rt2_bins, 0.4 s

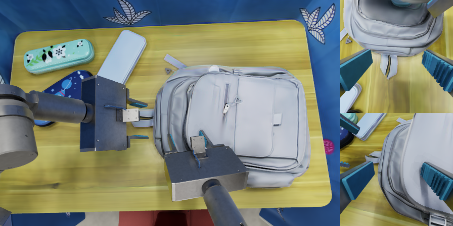R 392 -39 130, 57 23 -79, 16 -97 -18, 74. L 433 76 126, 4 -48 -87, -100 -8 -1, 74. Camera 359 -13 654, 18 3 -98, 3 -100 -3

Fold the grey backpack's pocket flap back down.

0 128 129 122 129 128 131 0 128 128 128 128 128 128 0
